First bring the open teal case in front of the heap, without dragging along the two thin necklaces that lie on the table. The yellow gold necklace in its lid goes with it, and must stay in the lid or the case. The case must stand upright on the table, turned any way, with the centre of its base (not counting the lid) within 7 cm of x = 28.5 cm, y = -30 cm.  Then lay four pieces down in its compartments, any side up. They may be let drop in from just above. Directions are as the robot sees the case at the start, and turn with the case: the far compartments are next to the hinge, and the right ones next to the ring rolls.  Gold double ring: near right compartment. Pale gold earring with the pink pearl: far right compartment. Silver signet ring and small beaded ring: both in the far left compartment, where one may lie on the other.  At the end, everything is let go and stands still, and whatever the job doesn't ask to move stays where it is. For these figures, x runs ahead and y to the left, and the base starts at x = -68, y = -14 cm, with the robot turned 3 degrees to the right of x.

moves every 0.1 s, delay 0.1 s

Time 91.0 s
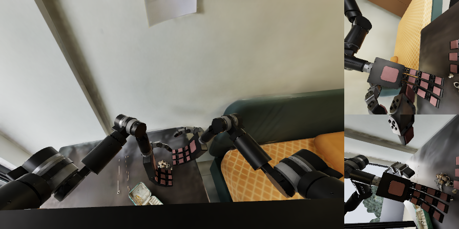C546 R506683371442531575456566439117e600632299 L502690350533559573455442567117e416626295 E500548

R495502499 L506502501500501502500
R496502499 L505502501
R497502500 L504501501
R498502500 L503502501500500501500
R498502499e494502496 L503503501 B505499500
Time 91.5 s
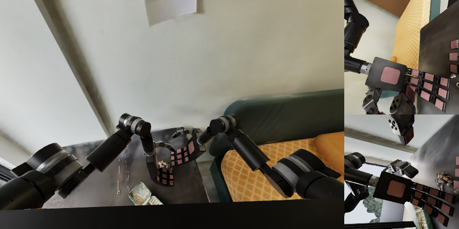C546 R504685370442531575456566439117e598632298 L505691350532560573457441568117e420623296 E500548

R498502499e494502495 L503502500
R497502499 L502502500500500501500
R498502500 L502502501 B505499500
R499502500 L501502501
R500503500 L500503500
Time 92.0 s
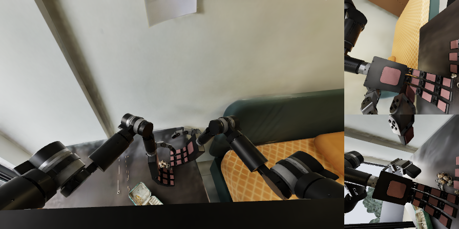C546 R503686370442531575456566439117e596632297 L506692351532560573458440568117e422621296 E500548

R500503500 L500503500
R500502500 L500502500 B505499500
R500502500 L500502500
R500502499 L500502500
R500501498 L500502501
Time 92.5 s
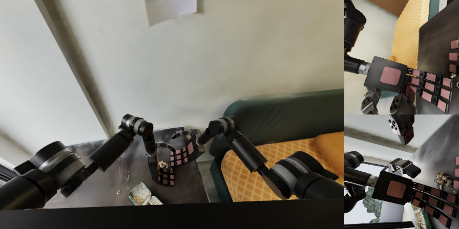C546 R503687370442531575456566439117e596632297 L506693351532560573458440568117e423621296 E500548

R500501498 L500501502
R500501498
R500500498 L500500502
R501500498 L500500502
R501501498 L500500502
